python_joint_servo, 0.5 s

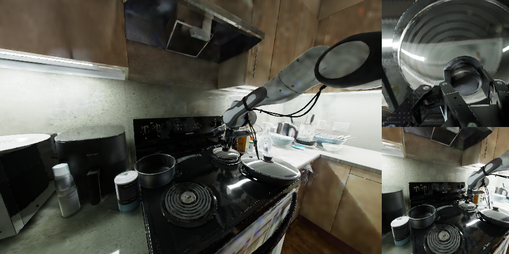R joints -5 36 -3 -92 4 141 -11, 749 -100 65, 23 -2 -97, -3 100 -2, 42. Camera 164 464 377, 89 -42 -20, -42 -91 2
arm.servo_j([-0.092, 0.622, -0.053, -1.598, 0.071, 2.467, -0.194])
arm.gripper.move(0.042)

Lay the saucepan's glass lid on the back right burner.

arm.servo_j([-0.093, 0.690, -0.050, -1.531, 0.072, 2.474, -0.199])
arm.gripper.move(0.002)
